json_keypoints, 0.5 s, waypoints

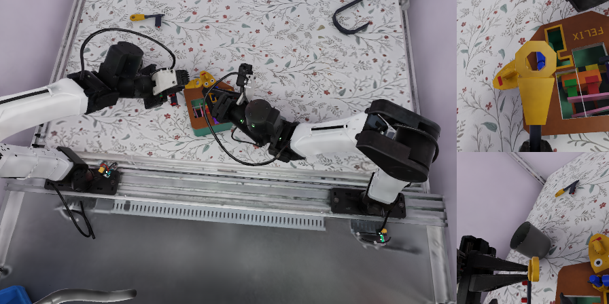R 227 47 162, 64 75 -16, 43 -52 -74, 43. L 253 149 121, 39 -65 -66, -92 -24 -31, 7. Camera -154 -21 854, 31 2 -95, 8 -100 1
{"right": {"points": [150.4, -42.7, 180.1, 213.9, 63.9, 185.0, 241.0, 31.0, 138.1]}, "left": {"points": [206.5, 226.9, 199.3, 240.9, 146.2, 116.3, 266.0, 152.7, 125.0]}}

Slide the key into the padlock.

{"right": {"points": [154.9, -35.9, 181.3, 216.1, 71.9, 189.1, 244.8, 39.8, 140.9]}, "left": {"points": [208.1, 224.9, 211.5, 251.5, 142.3, 135.5, 269.4, 147.5, 142.8]}}
